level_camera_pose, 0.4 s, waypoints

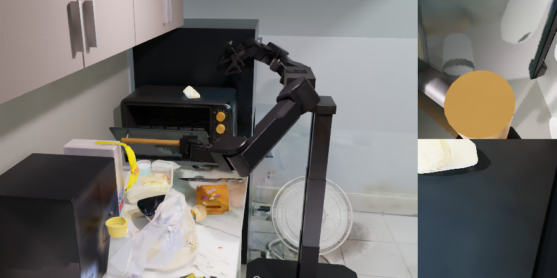R 76 376 2073, -77 63 9, -23 -40 89, 99. L -118 645 1710, -43 15 89, -7 98 -20, 22. Camera 839, 0 34 94, 100 0 0
R519594768423563509477460589099 L470661677457515589493598480022

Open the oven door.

L470678669454518587497597478000
